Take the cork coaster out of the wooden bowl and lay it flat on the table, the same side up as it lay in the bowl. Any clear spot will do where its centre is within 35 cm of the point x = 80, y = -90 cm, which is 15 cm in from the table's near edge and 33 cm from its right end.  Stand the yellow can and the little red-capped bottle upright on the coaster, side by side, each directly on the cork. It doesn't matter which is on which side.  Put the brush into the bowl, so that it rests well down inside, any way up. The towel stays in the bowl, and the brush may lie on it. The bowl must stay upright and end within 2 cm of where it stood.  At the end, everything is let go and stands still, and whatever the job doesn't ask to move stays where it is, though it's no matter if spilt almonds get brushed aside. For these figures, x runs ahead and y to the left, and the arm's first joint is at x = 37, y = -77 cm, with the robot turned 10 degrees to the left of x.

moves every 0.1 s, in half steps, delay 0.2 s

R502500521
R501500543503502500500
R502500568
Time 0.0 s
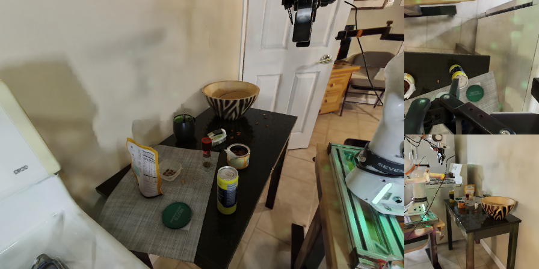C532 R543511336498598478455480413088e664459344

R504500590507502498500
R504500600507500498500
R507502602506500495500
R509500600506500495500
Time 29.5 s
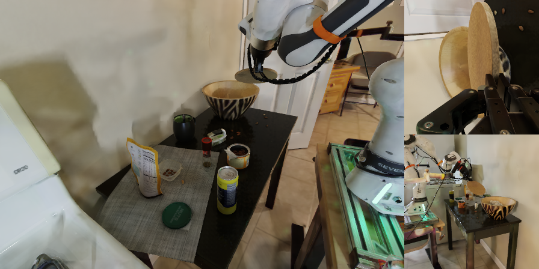C532 R556546450511569572489573432010e617462318

R553548420
R548566438506500499490
R538580451
R525592469506502502490
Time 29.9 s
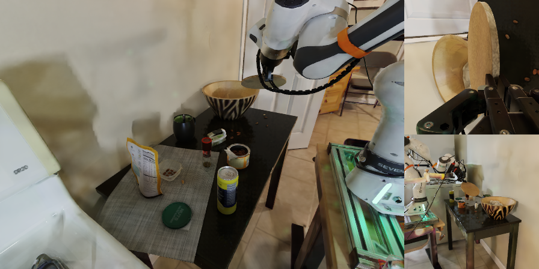C532 R561550438511568573491574433010e626468307

R515600483
R509602494
R507604500502500504490
R504610501
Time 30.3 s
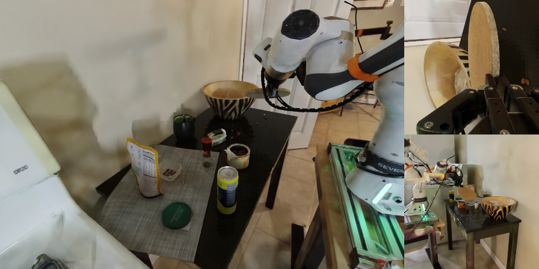C532 R565562433512565575492576436010e624471303

R501612498
R501614498
R501612496495500504490
R499608492495500504490
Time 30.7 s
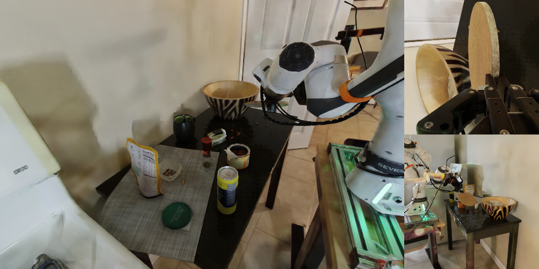C532 R565575434512562577492578438010e610475302

R495602489495500504490
R492586484
R491572481
R490560476
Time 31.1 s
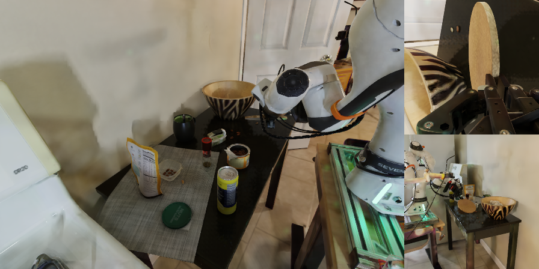C532 R566591432512564576492577436010e595480304

R493552472
R494550471501500506490
R494548471501502506490
R494554471500502507490
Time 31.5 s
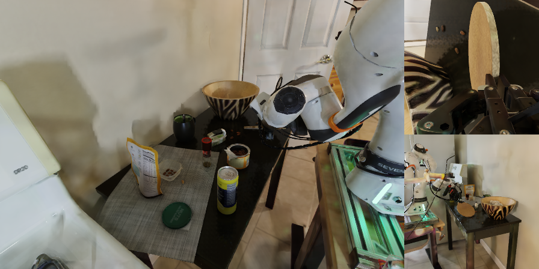C532 R565601428512564576493577437010e589485304

R496560472497502508490
R496562475495502506490
R497562480495502506490
R498550486494502505490
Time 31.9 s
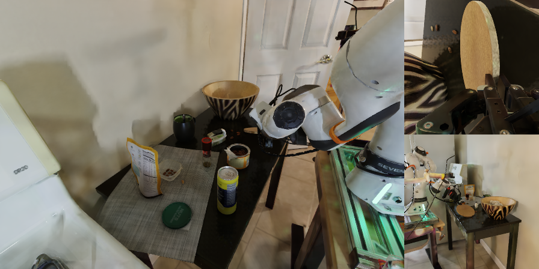C532 R564606425512562577493578438011e587490301

R500544493495502506490
R503538500495502506490
R503536502495502506490
R504530505496502505490
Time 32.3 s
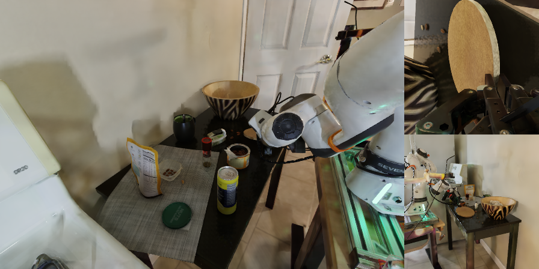C532 R563612423512562577493578438012e584494300

R506524512496502505490
R507520518496504505490
R506516522498504506490
R506516522498504506490
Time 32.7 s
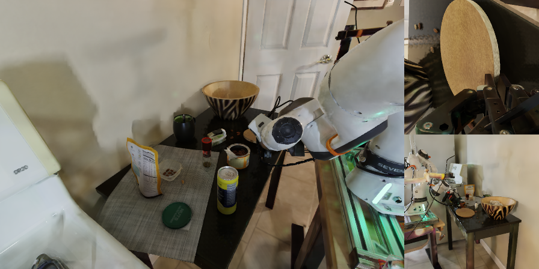C532 R563616423512563577493577437012e581497301

R505512516
R505508511
R502506507
R502504504
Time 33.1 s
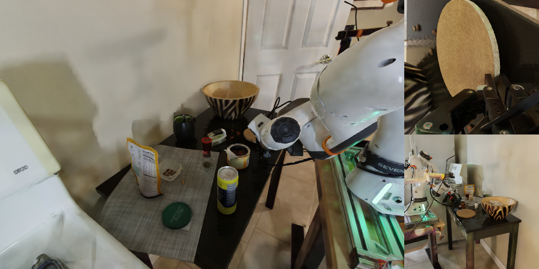C532 R564618426512564576493577437012e578500302

R503504502
R503502502
R504502501
R504500501
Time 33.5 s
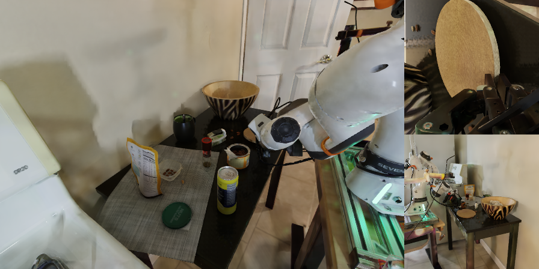C532 R564618426511564576491577437012e577501303

R506500499
R504500498
R504500498
R504498498498500499514
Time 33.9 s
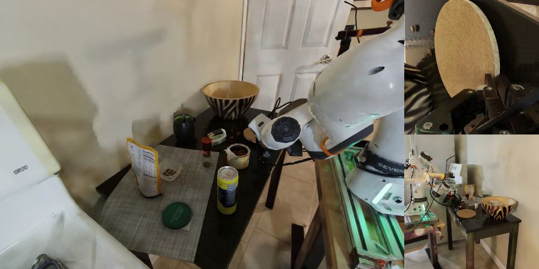C532 R564618426511564576490577437012e577501303

R504498498498500499513
R504498498498500499513
R500498497500500500505
R494492478
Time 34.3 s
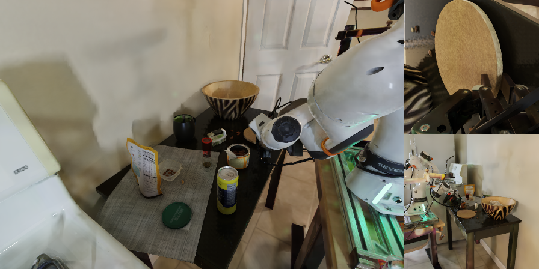C532 R565618427511564576490577437023e577501303

R491486461
R491460459494502501505
R495434459490506503505
R499396464478512506500
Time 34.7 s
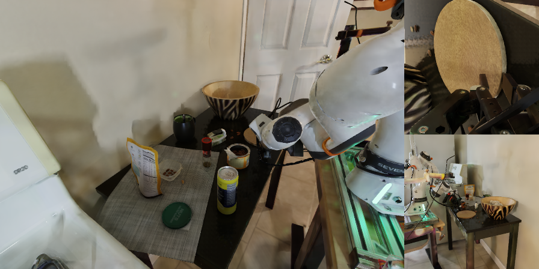C532 R564618425511564576491577437026e578499302

R505376462465516507500
R504390444456518505500
R503420418448518504500e685304627
R494458396449514502509
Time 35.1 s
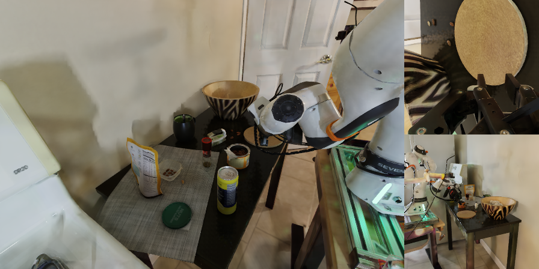C532 R559597425509567574481574436031e595481305

R481480390453510500509
R470488394461508499511
R458482405470506500500
R447478410474504501508
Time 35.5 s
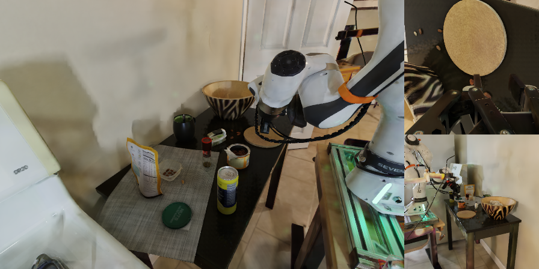C532 R558590414511580559473560425040e614463316

R442476413477504501500
R442476413477506501508
R442476413476506502505
R440474412475506504508
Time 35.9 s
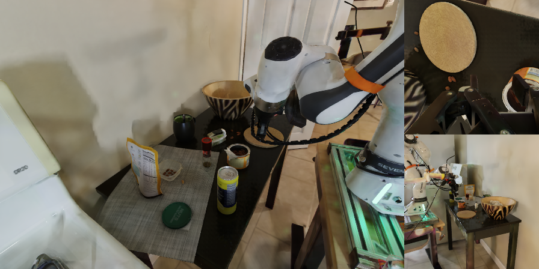C532 R552588402511586550468551420048e623459320

R440474412475506504505
R440474412476506502508
R439474411476508502505
R440474409475508504508
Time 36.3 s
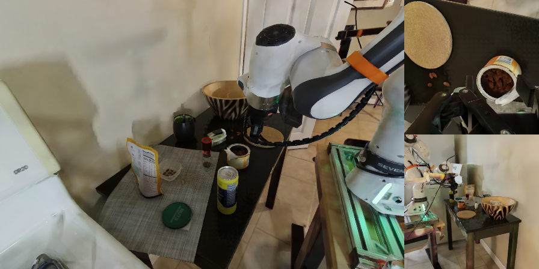C532 R544585389509591540463540417059e627458323

R440474409475510504505e495492521
R441474408475510504508e493494517
R441472408476510502500
R439472406479508502507
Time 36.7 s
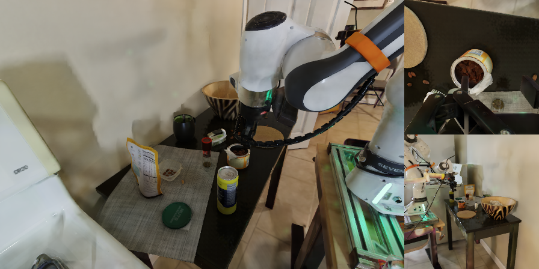C532 R536582378507595530457530415068e627457325

R441474405479506502500
R440476402480508503507
R442480403480508503500e479494519
R457482424484506501500e483496513
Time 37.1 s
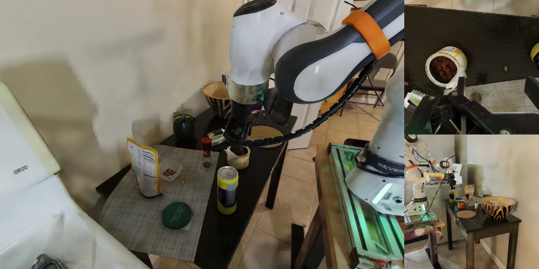C532 R529580368505597522454522414076e626456326

R461488432484506501505
R465490442484508501505
R466492445484508501500
R468492452486506499500
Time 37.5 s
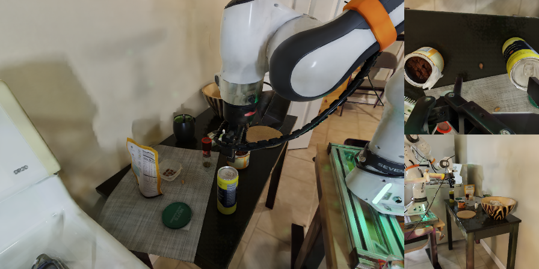C532 R524579358503599516451515414083e624456328

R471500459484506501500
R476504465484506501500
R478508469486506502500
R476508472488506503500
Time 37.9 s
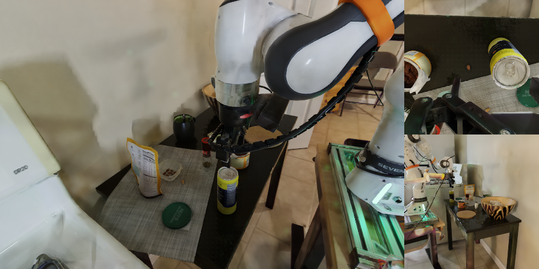C532 R521580353502600509449509415085e622455331

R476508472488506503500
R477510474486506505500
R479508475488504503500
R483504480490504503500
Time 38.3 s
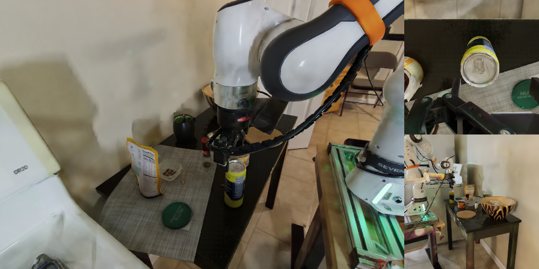C532 R519582351501600504446504416085e619454334

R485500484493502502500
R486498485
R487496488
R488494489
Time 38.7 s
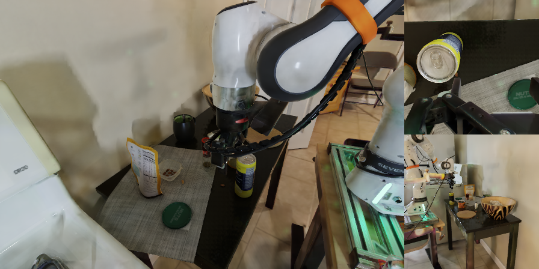C532 R519583350501600501445501416085e618454336

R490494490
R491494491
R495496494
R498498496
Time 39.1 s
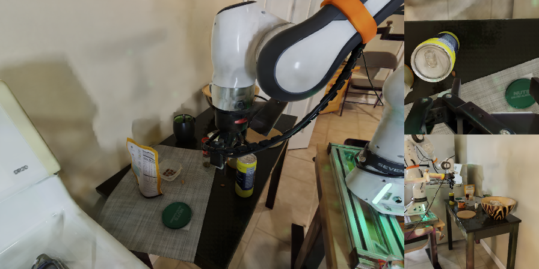C532 R518583349500600500445500417085e618454337

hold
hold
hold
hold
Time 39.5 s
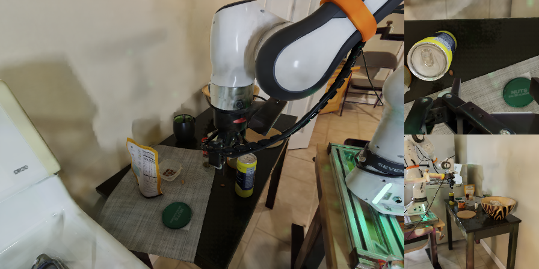C532 R517582349500600499445499417085e618454337

R515500513
R530500527
R547500544
R559498558
R552496550506496499500
R552494548507494500500e546514440
R549492541507494500500e546518437
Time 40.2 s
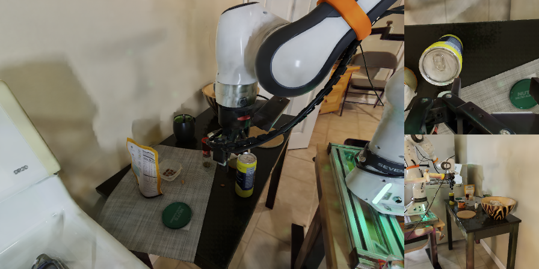C532 R521583353500600497443498418085e619453336

R551490542507494500500
R544490542507494500500
R539490538506494499500
R536490531506494499500
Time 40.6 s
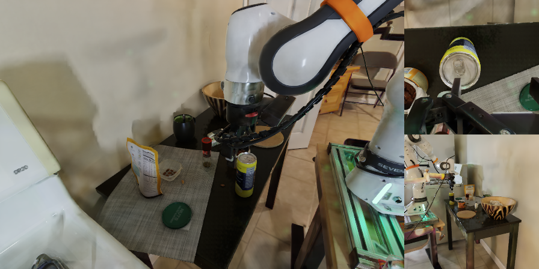C532 R526584357500600498443498418085e623454332

R533492526503494500500e527516456
R532492524503494500500e529518454
R533492526503494500500
R532492531506494499500
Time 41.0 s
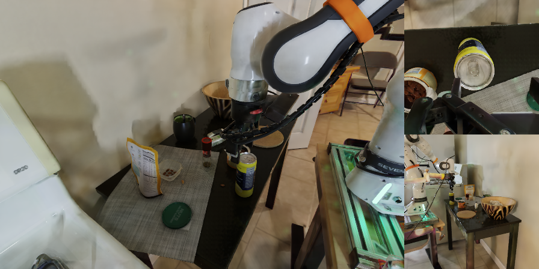C532 R529583360500600498443498418085e625455329

R527492527506494499500
R522492524504496501500
R517492520
R517492517
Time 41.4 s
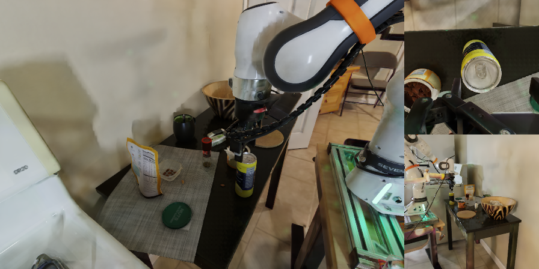C532 R531583361500600499443499418085e627456326

R515492516
R514494515
R513494512
R510496507
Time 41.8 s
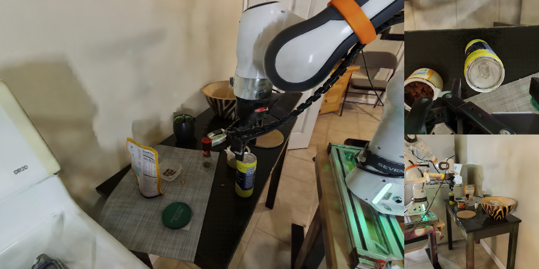C532 R532583363500600499444499417085e628457325

R505498504
R503498500
hold
R498502496
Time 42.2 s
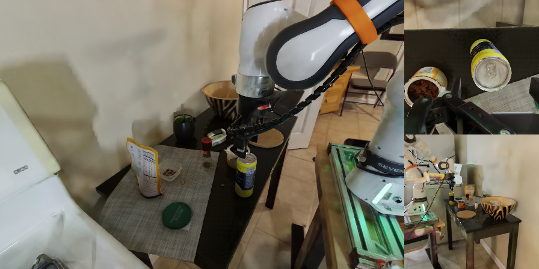C532 R533582364499600501445500417085e629457324

R498502496
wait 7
R496520499
R492540501
R490556503
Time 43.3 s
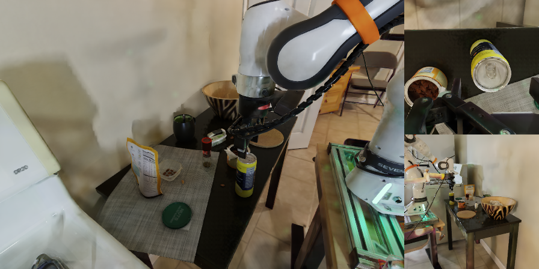C532 R533582364500600500445500417085e629457324

R491568506e441486541
R491570506e437488546
R491568506
R489548505502502504460
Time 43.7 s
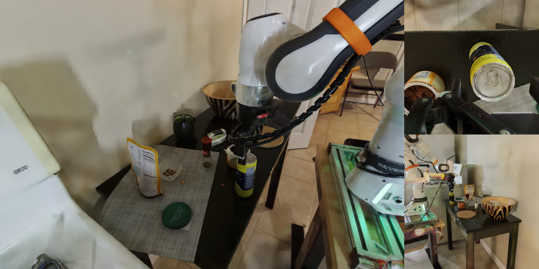C532 R533590364500600500445500416085e623456328

R490530503502502504460
R492516504503502502460
R494508505504502501460
R494506508504500501460
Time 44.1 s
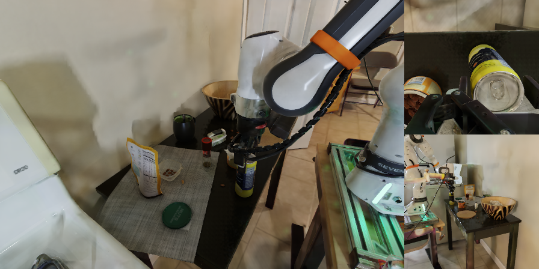C532 R533595363499600498445498416060e618455332

R495500506504500501460e498502496
R495500506504500501460
R495500506504500501460
R501478506
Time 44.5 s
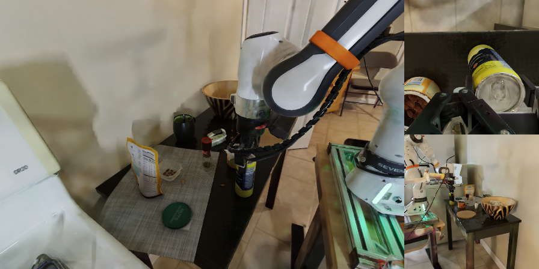C532 R533596363499600498445498416058e618455332

R506456502504500498490
R508418503
R502384504
R503364517508500503490
R507358528508498506490
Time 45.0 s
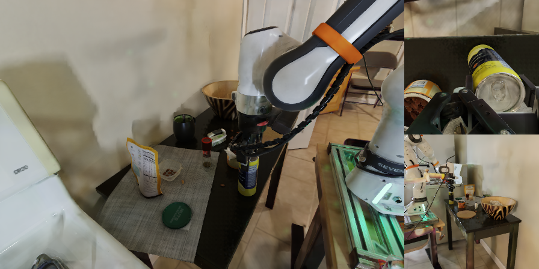C532 R535590363502600497444498417058e623456329

R522384548506498505490e576552402
R537412564506496505490e553548417
R545444577505496504490
R552464585506498502490
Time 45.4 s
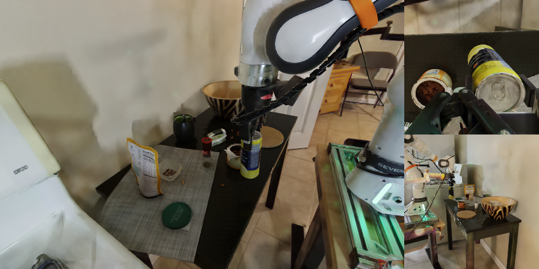C532 R536576366501600498444499417058e632459320

R554482589
R557490588
R557492591
R557494596506496499490e480510480
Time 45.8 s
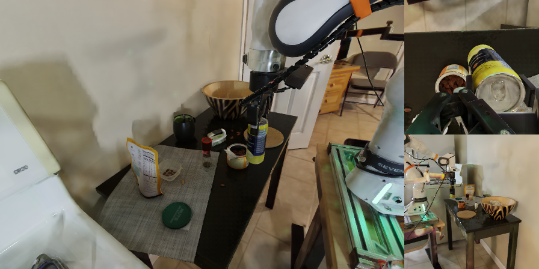C532 R543572377500600498444498417058e635462316

R551494599507496500490e472508484
R549494603507496500490
R542494605507496500490
R538494607507496500490
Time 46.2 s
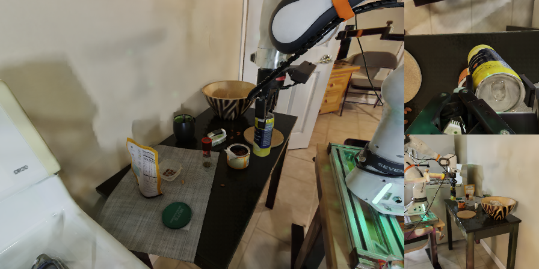C532 R551574389500600497444497417058e632462315

R533496608507496500490
R528500607504496501490e447478543
R523502608e442476556
R518502612
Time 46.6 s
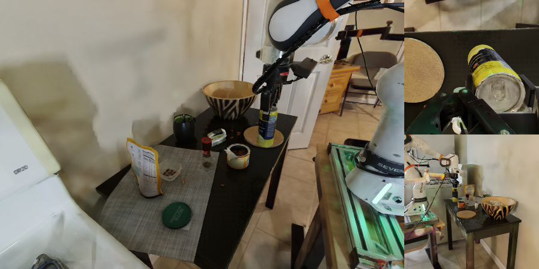C532 R557574402500600498444499417058e627461318

R508500615
R501498614
R495500615
R492500616
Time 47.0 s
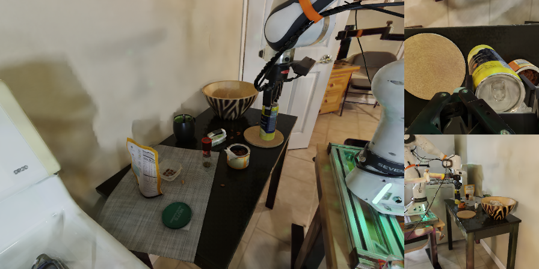C532 R563576415500600499443499418058e620457325

R490500619
R488502618
R487504619e476484621
R486506618e485490623
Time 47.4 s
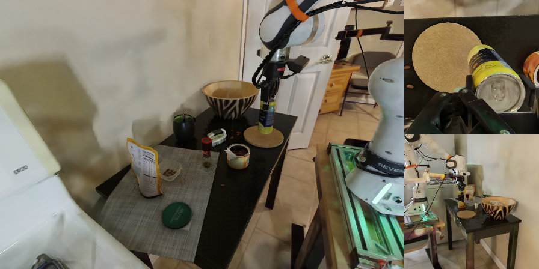C532 R565577431501600499443499418058e615453341

R485510615
R484512607503496502490
R481510587
R480518565
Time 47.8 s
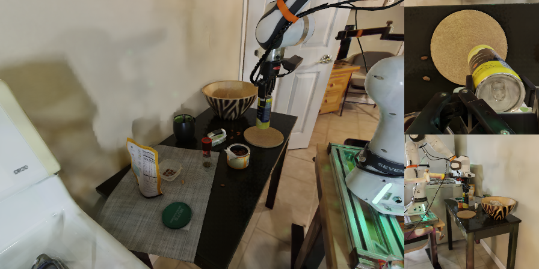C532 R566580445501600499444499417058e613452356

R480524545
R481524533
R482520529
R483508527
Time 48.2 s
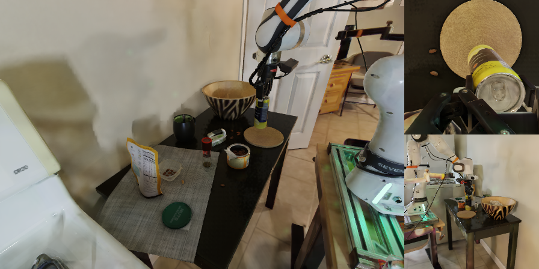C532 R565585450500600497445498417058e615452367

R484504525506500499490
R487502525507500500490
R487502525507500500490
R488504523507500500490
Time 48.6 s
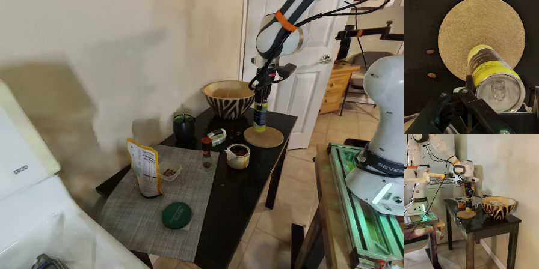C532 R565589451500600497445497416058e616453372

R489506522506502499490
R489504522506502499490
R489498522507502500490
R489492522507500500490
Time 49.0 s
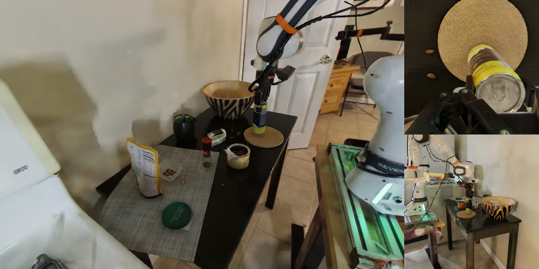C532 R565591451500600497445498416058e617453375

R489488522507500500490
R492486521507500500490
R492486521507500500490
R491486519506500499490
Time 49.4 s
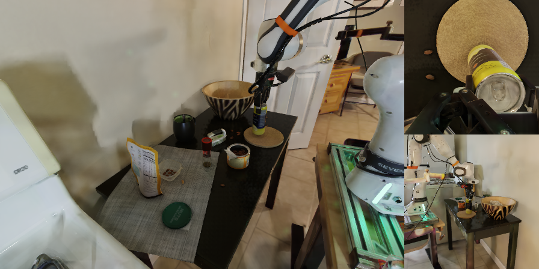C532 R564592451500600497445497416058e617453377

R493490512
R495494506
hold
hold
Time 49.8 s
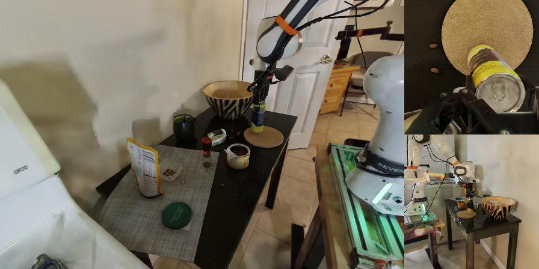C532 R563590454500600500445500416058e617453377

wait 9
R503506500
R503512500
R502518501
R500524500
R499520502
